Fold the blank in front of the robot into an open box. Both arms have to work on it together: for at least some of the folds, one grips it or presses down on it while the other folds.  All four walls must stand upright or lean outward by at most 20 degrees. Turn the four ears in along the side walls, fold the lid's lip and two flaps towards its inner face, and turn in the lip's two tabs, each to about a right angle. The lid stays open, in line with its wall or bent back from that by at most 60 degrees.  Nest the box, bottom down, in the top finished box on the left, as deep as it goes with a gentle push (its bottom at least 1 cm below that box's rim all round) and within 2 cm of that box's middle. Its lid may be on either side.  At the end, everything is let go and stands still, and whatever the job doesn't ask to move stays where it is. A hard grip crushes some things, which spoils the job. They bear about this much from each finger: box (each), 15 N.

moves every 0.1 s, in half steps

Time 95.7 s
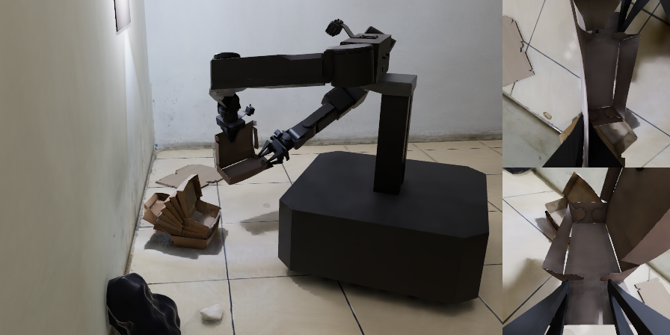C520 R509671732420546462443458570045e600606788 L482647718506596529560519423001e481560641

R521488522
R526486513
R527484499
R533488501
R527494501
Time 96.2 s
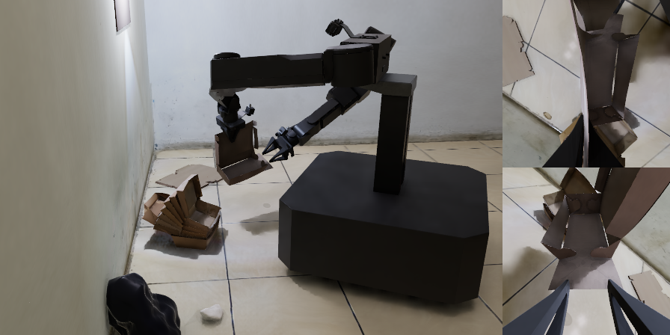C520 R514670739420547464443456570045e605602790 L482647718506596529560519423001e481560641

R519492495
R516490493
R519492495
R520492498
R519492495
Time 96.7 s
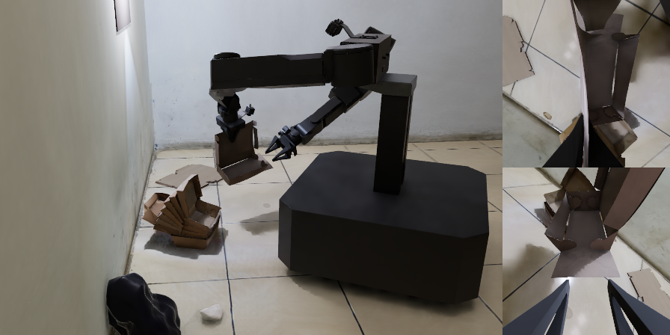C520 R517669741420547464443456570045e607600791 L482647718506596529560519423001e481560641

R512488489496496502500
R507486482495496503500
R504488483495496503500
R504490483
R506494487
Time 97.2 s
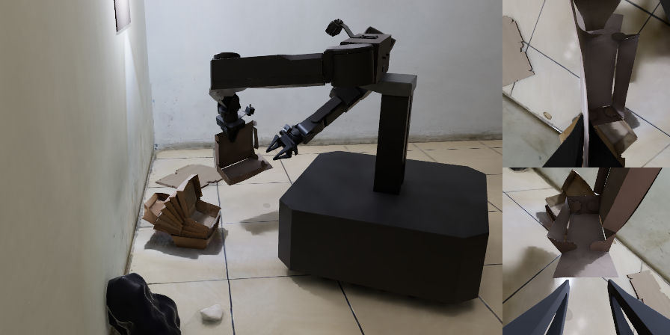C520 R518668740419545462443457570045e608599792 L482647718506596529560519423001e481560641

R506494487
R506494487
R504494488
R503496490
R505498494
R504500495
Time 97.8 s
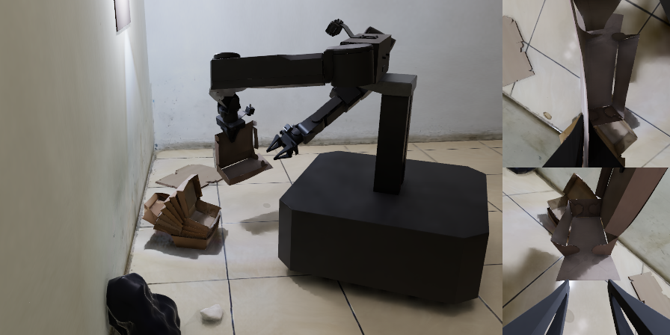C520 R518667739419545461442457570045e608599792 L482647718506596529560519423001e481560641

hold
hold
hold
R492524517504504498491
R485548534508506496491
R479570548509508495494
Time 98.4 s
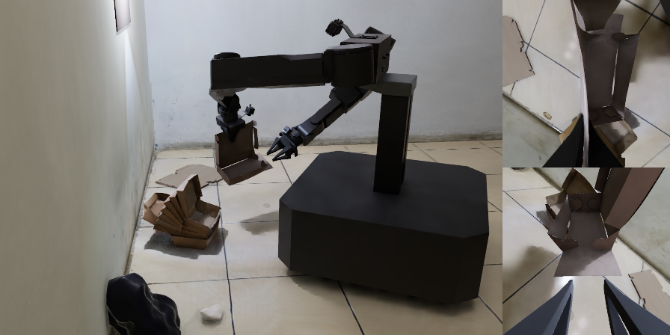C520 R517671741419546463443457570036e607600791 L482647718506596529560519423001e481560641

R483558540508508496500
R478530518503500505500
R474510497499490514500
R461504481498492512500
R455500474499496507500
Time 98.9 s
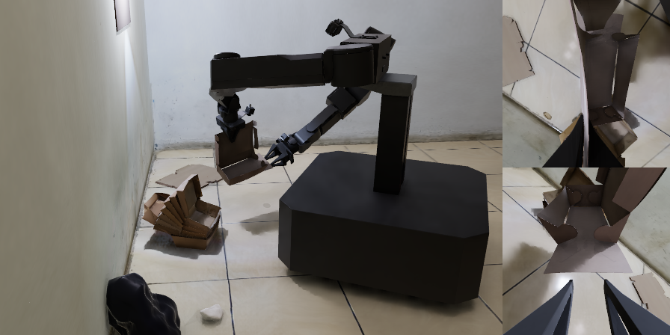C520 R513677740418541460444455569036e603605789 L482647718506596529560519423001e481560641

R465474467498494506500
R480454471501494506500
R489444476501496506500
R487440472501498506500
R470450470501500506500
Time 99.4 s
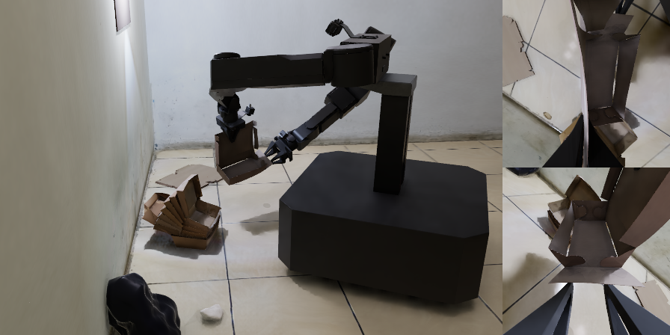C520 R512671733419542459442455568036e602605788 L482647718506596529560519423001e481560641

R458454466499500507500
R458468476501500506500
R466474478502500504500
R474482494
R480484499502500504500
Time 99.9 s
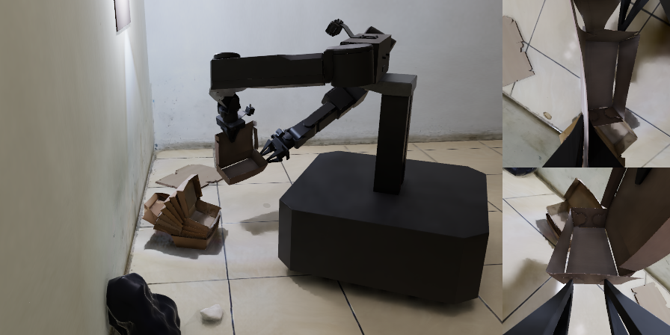C520 R509669730419543460442455568036e600606788 L482647718506596529560519423001e481560641

R500478510
R519470521503500503500
R531454520502498504500 L495504483497494503500
R530446511 L492508465496486505500
R535440498496496505500 L493514445496480502500
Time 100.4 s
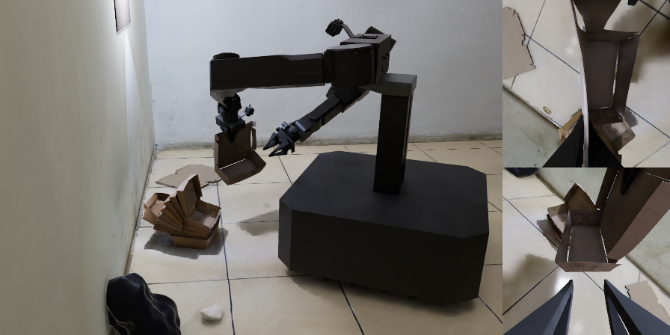C520 R515661733419543460442453567036e606599792 L480647716501596529565521427001e481560638

R542434496496496505500 L484520433495476503500
R537442505 L488518442496478502500
R536442506 L491518444494480501500
R539438506502500501500 L488518442493478502500
R537444509 L487518446495480503500e495520449
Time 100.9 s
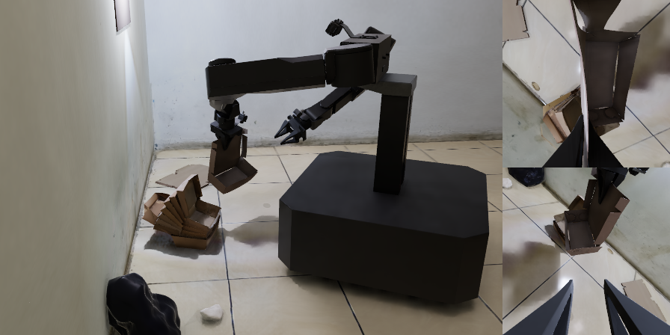C520 R526649734419543460442453567036e614588796 L475650703491597524578522441001e479563626

R526450506 L482522439495478503500e497526446
R523456503499502502500 L478522441496472502500
R515468504 L481512456496480502500
R505480504 L476512457497480503500
R493490502497502503500 L470516455496476505500
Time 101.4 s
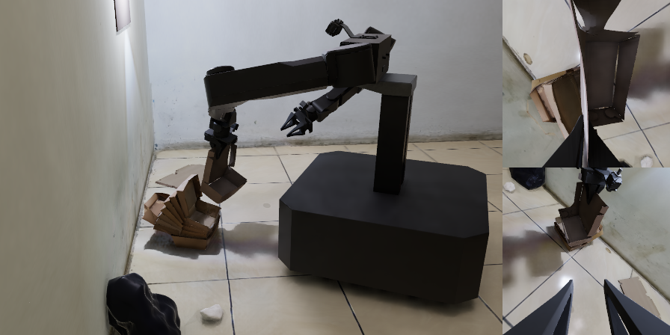C520 R531643736419543460442454567036e619581797 L468655691482597518587524458001e478567617

R492492501 L477518456496480502500
R493492499 L474516459496480502500
R494494501 L474512469496482502500
R493492499 L475514470496484502500
R496496499 L473514470496484502500e504516480
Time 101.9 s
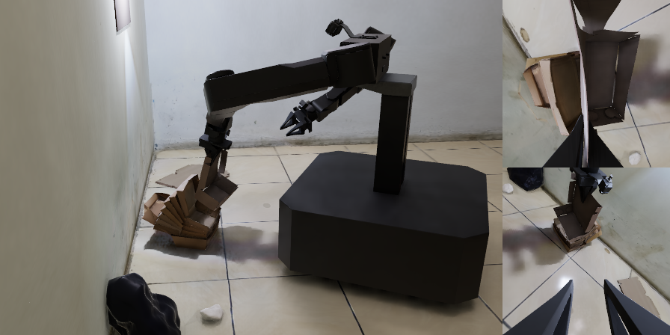C520 R530642736418543461443454568036e619581797 L463658684478597512592525470001e479569613

R496496499 L477510474496488502500e502514481
R498498499 L479508481499488502500
L480504484499490502500
L480504484499492502500
L479504481497490503500
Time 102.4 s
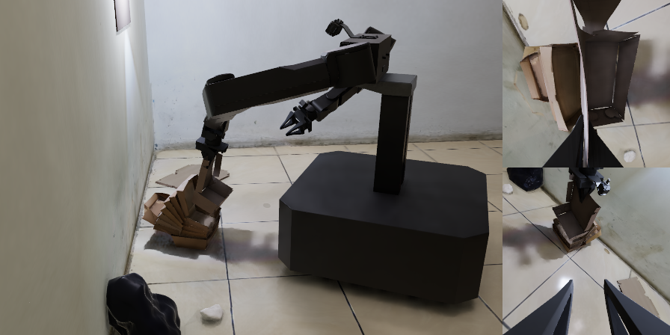C520 R530642736418542461443454568036e619581797 L460660681476597509594525476001e479571611

L479506481497490503500
L483506483499492502500
L487504487500494500500
L490502490
L492500491
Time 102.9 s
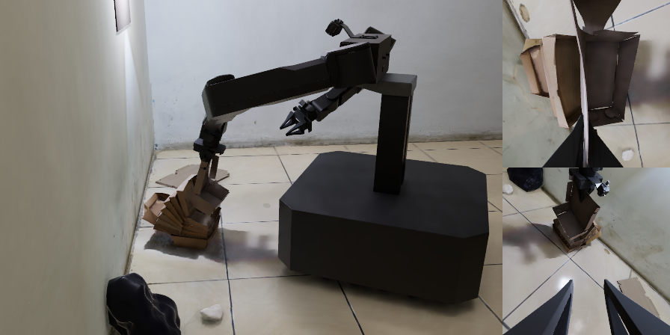C520 R530642736418542461443454568036e619581797 L458660679475597508594526479001e479572611

L493500492
L493500492
L495500493
L497500497
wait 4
R477510502500502503500
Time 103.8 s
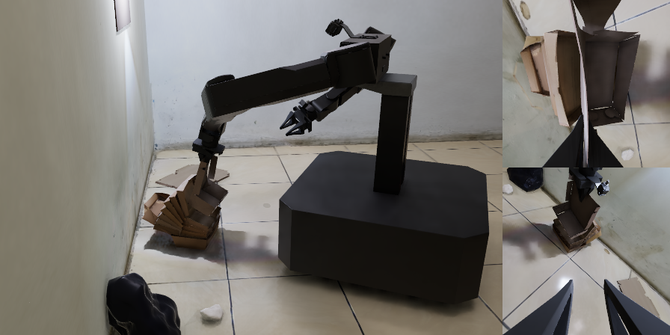C520 R530642735418542460443454568036e618582797 L457660679475597507594526480001e479572610

R457518506502502504500
R438534507
R428544519505502504500
R431540519505500504500
R435544514506496502500
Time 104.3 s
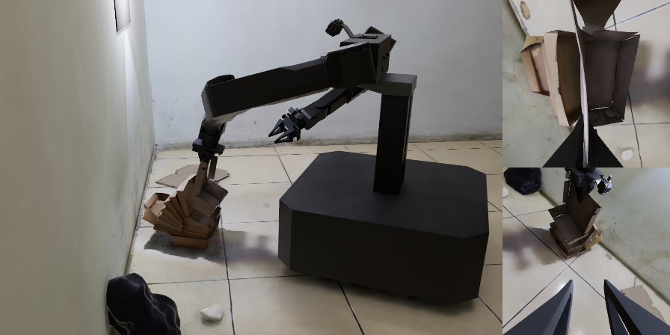C520 R518649732418539457443454568036e609593794 L457660679475597507594526480001e479572610

R436548510506494499500
R440548508506496499500
R442550505506496499495
R443556503505492497495
R445550504505494497500
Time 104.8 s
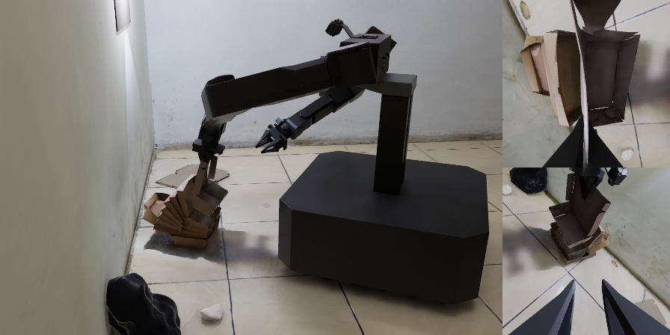C520 R505659727422538451438455564031e597602790 L457660679475597507594526480001e479572610

R441548506506496499500
R442552502506492499500
R443552503505494497500
R442550505507494498500
R439550505506494499500
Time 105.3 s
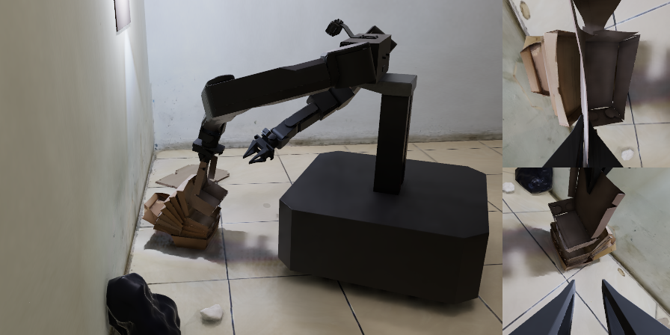C520 R493668722426538444433455559031e584608783 L457660679475597507594526480001e479572610

R442550505507496498500
R443550500507494498500
R442550499507492498500
R442548505507496498500
R443544500507496498495
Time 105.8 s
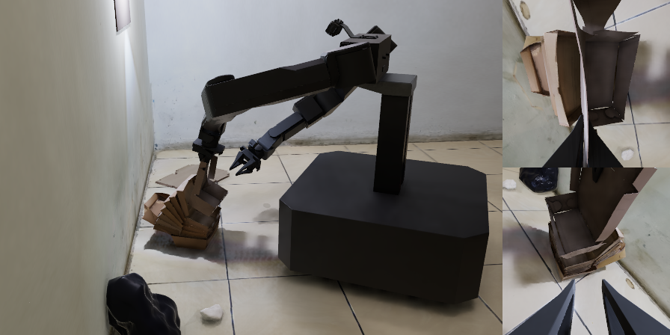C520 R481677716431537438428456553030e569613774 L457660679475597507594526480001e479572610

R449546503507494498500
R450542501507494498500
R463532511510498498500
R473522511507498501500
R479514506503494500500
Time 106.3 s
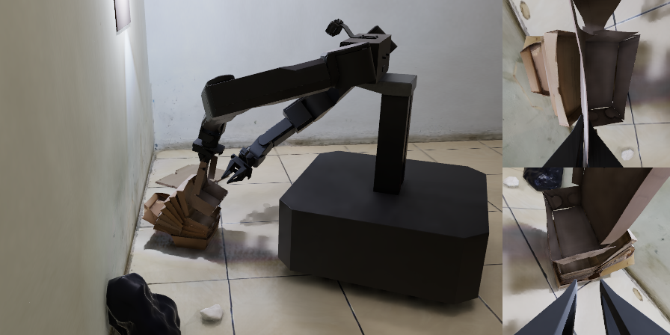C520 R473684711435536433425456549026e559615765 L457660679475597507594526480001e479572610

R480512502503494500500
R480506502503494503500
R484506507504496501500
R487510516506498499500
R493498512503494503500
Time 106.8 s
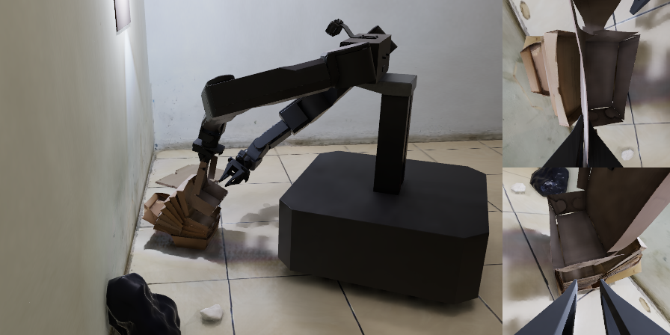C520 R472685707438534429423456546026e555615760 L457660679475597507594526480001e479572610

R499490507499492504500
R498494512500494503500
R495500516
R492502519508500499500
R492502519507502501500
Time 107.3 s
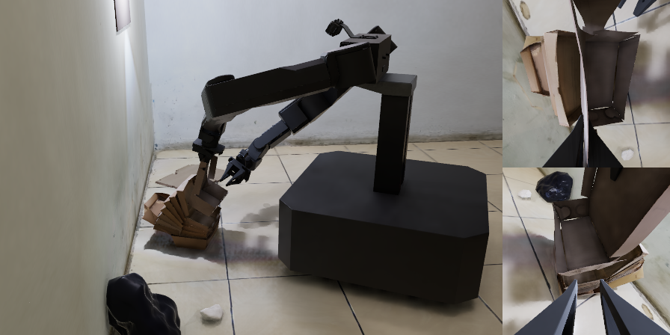C520 R473684706440531426422456545026e554615760 L457660679475597507594526480001e479572610

R492498517
R495500516
R493500515
R494500513
R500504510
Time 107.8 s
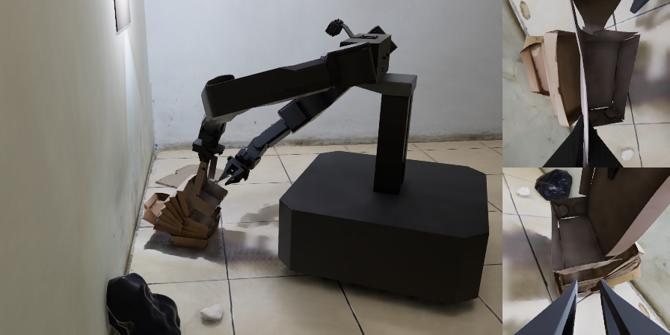C520 R472683707440532427422455544026e554614761 L457660679475597507594526480001e479572610

R502504504
R501502506
R502502504
R502502504
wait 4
R482512493504500498492
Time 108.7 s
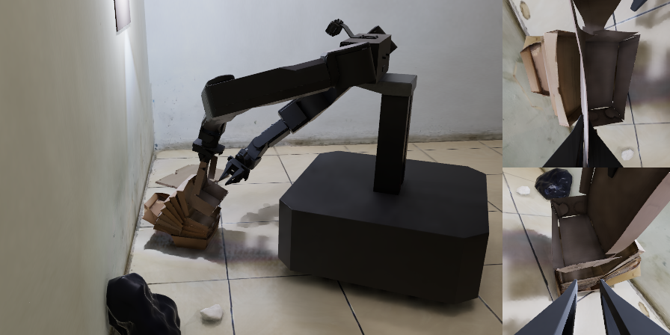C520 R472684708440533427422455544024e553614760 L457660679475597507594526480001e479572610

R465524490508502496492
R467518468501500498491
R480500448493492502500
R494500459496494502500
R491500472500498500500
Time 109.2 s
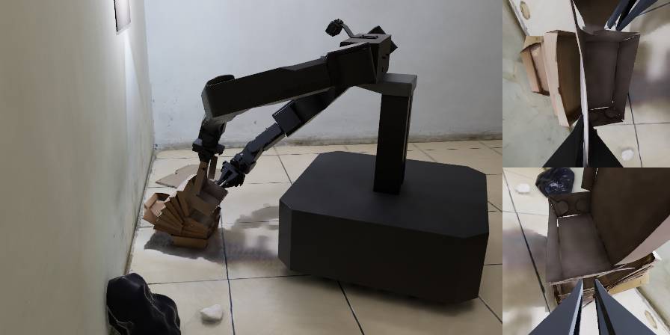C520 R468687702442534426421455542014e548615752 L457660679475597507594526480001e479572610

R494494472
R492494468
R494494475
R495494481
R498494496499500502500
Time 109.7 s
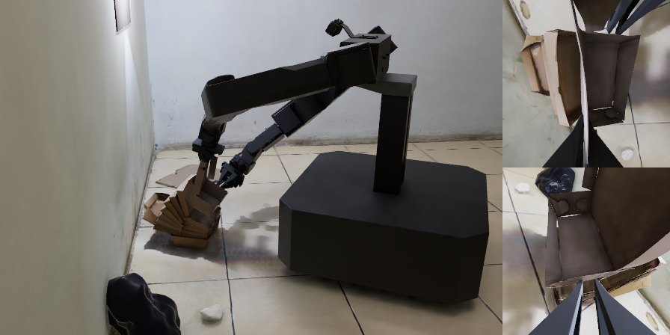C520 R467687700442534426421455542014e548615752 L457660679475597507594526480001e479572610

R499494504
R501492508
R501494514502502501500
R500492513
R502486504
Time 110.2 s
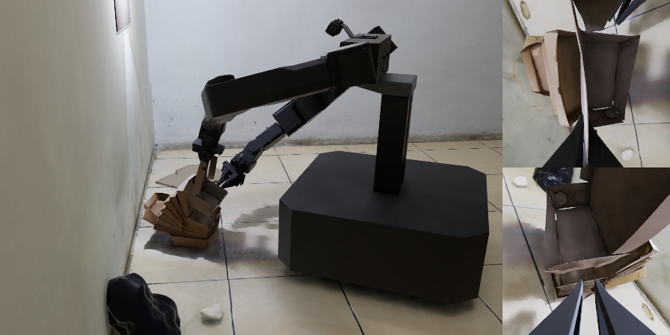C520 R468688705441537428421455542014e549615754 L457660679475597507594526480001e479572610

R501486496
R500486490496496502500
R501484486493496502500
R499486486
R499488489
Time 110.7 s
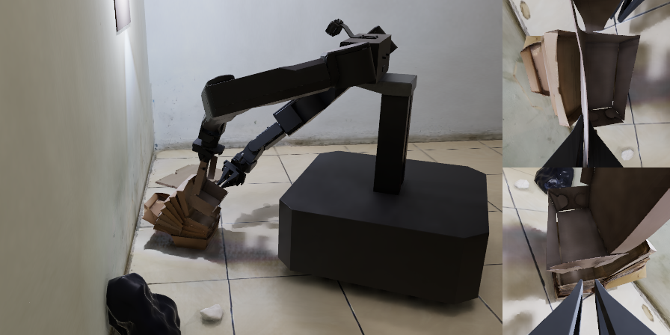C520 R468688705441535427421455542014e549615754 L457660679475597507594526480001e479572610

R499490489
R499490489
R499490489
R499490489
R498490490
R497494495
R497496497
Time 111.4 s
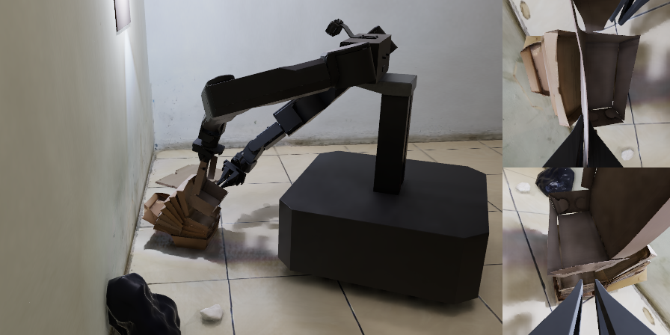C520 R468687704442534426421455542014e549615754 L457660679475597507594526480001e479572610

R498496499
hold
hold
hold
hold
R513492518503504500500
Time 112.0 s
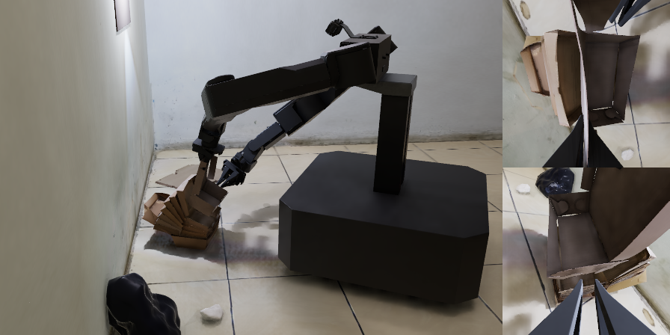C520 R468686704441534427421455542014e550614756 L457660679475597507594526480001e479572610

R528482533503506500500
R547470541500508500500
R558470534498510499500
R564472513496506499500
R567474506497504497507 L513512493500500497500
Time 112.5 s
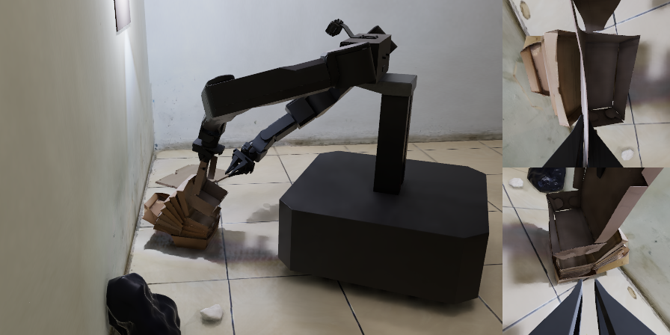C520 R477678715435537434425454548015e564611771 L457661679475597507594526480001e479572610

R566468510497506497507 L527524483499500494500
R562466512498508499505 L534532476499502492500
R565468512498508499500 L516526487503500500500
R569466507497506497500 L493518499507498508500
R563468507497506497500 L488514506507498511500
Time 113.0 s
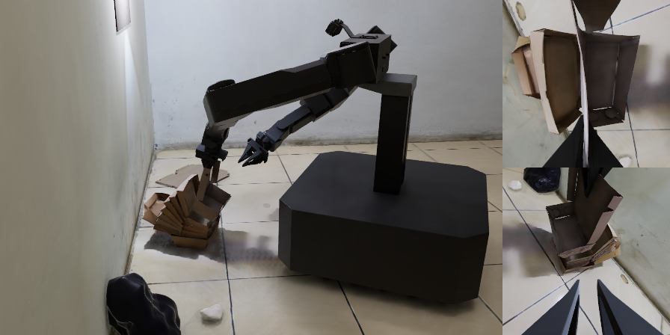C520 R490669722430538440429454553020e580607782 L459665678475596511595527482001e480575608

R564466510498508499506 L483516499502496510500
R566466510498508499506 L475520496499496507500
R567468506497506497500 L471520495498496506500
R565468509500508497500 L474520497
R566464507500508497500 L488518506
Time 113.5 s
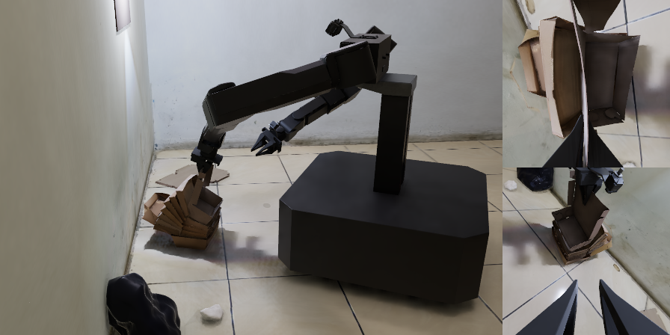C520 R503660728425539447434453559025e594601790 L454669677470595511594531486001e480577609

R566466504497506497500 L493518505498502499500
R565466506500508497506 L499514504500504497500
R565466509500510497506 L505510504501504496500
R566464504497506497500 L512508504501504496500
R560470505498506496500 L507506503
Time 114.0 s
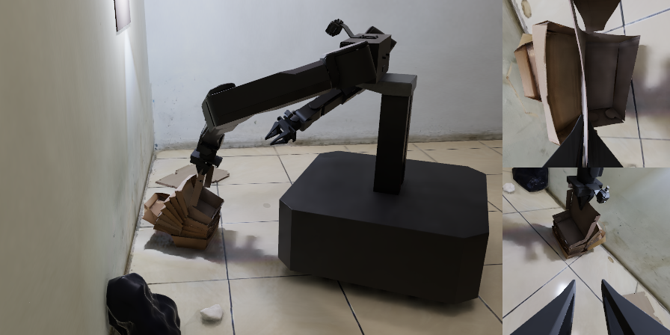C520 R516650733421540454439453563030e608592795 L454670678472595512594529484001e480578610

R553472504500508497500 L506504502
R548476501500506497500 L506504502
R544484497498504496500 L503504503
R532490498 L503504503
R527494499497502497506 L503504503
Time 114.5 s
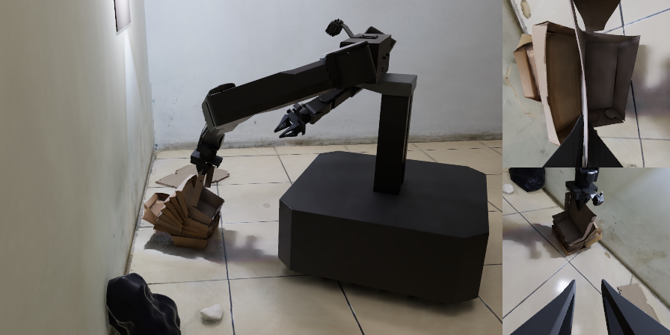C520 R524644735419541458442452566031e615585796 L454670678473595513594529483001e480578610

R524496502500504497506 L503504503
R524498499 L502502501
R523498498 L501502498
R520500498497502497500
R520500501
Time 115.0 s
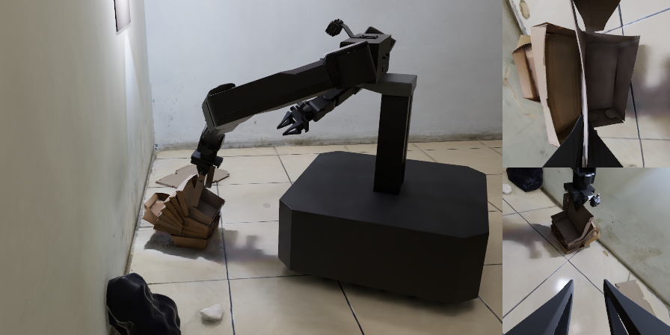C520 R527642736418541460443452567035e618582797 L455671678473595512594529483001e480578611

R521502499498502496500
R517504498
R511506496
R509508495
R508508496
R508508496
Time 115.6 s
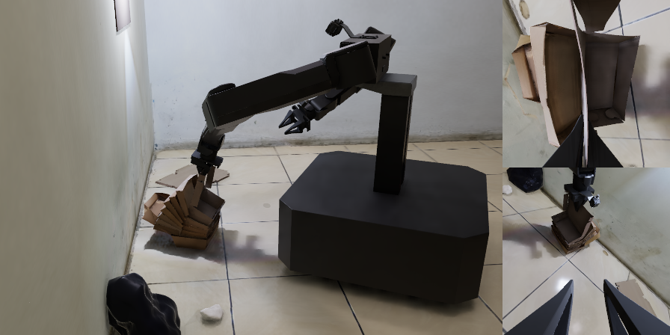C520 R529641736418541460443453567035e619581797 L455671678473595512594529483001e480578611

R508508496
R505506497
R504504498
hold
hold
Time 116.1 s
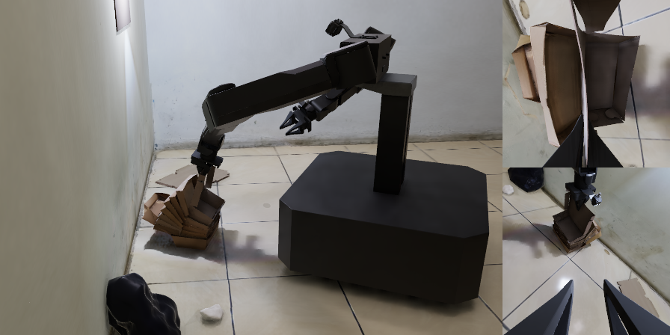C520 R530642736418542460443454568035e619581797 L455671678473595512594529483001e480578611

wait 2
L478504498497496503500
L460506496496492505500
L450508495495490506500
L459504500495492506500
L487504503498498499500
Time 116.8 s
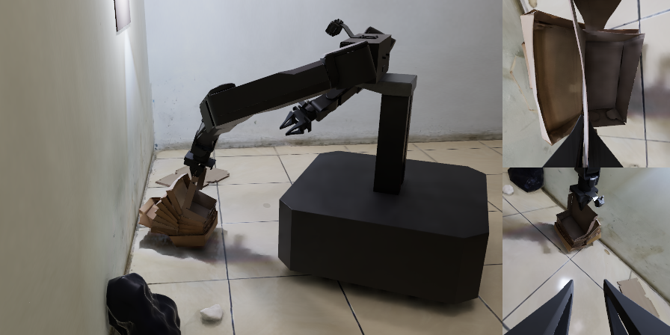C520 R530642736418542460443454568035e619581797 L448672678470595509594531487001e480579614

L507504503499502494500
L513504503501504493500
L513504503501504493500
L512502504501504493500
L512502504502504494500
